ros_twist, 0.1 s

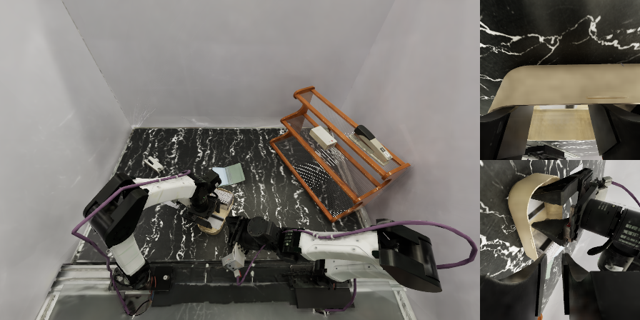R 155 7 115, 32 80 -50, 19 46 87, 19. L 212 82 15, -1 -1 -100, 93 -37 0, 64. Camera -110 -20 812, 62 -2 -79, -1 -100 1

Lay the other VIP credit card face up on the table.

right_twist: {linear: {x: 0.000, y: 0.000, z: 0.000}, angular: {x: 0.00, y: 0.00, z: 0.00}}
right_gripper: {position: 0.019}
left_twist: {linear: {x: 0.000, y: -0.006, z: -0.002}, angular: {x: 0.00, y: 0.00, z: 0.00}}
left_gripper: {position: 0.058}
